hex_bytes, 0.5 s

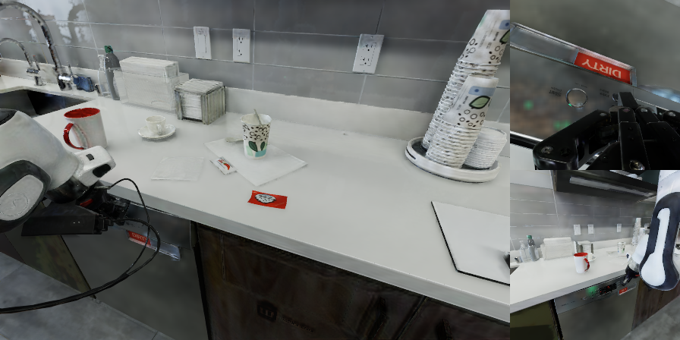R -329 451 467, 14 92 38, -99 13 6, 1. Camera 361, 1 53 85, 100 -3 0

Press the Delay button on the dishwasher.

85D81F7D9800800800FFF
